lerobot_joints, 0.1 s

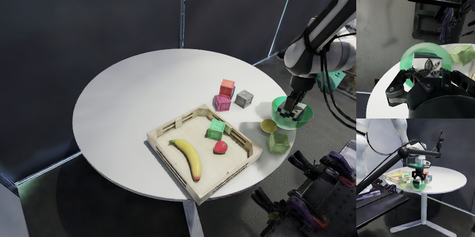R joints -5 24 -20 -138 12 154 -41, 406 -224 70, -13 0 -99, -12 99 1, 70. Camera 222 490 608, 56 -44 -71, -61 -79 1
{"j1.pos": -5.2, "j2.pos": 24.5, "j3.pos": -20.1, "j4.pos": -137.5, "j5.pos": 12.0, "j6.pos": 154.1, "j7.pos": -40.6, "grip.pos": 79}

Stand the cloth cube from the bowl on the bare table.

{"j1.pos": -0.5, "j2.pos": 11.8, "j3.pos": -26.5, "j4.pos": -140.2, "j5.pos": 2.9, "j6.pos": 145.3, "j7.pos": -34.4, "grip.pos": 34}
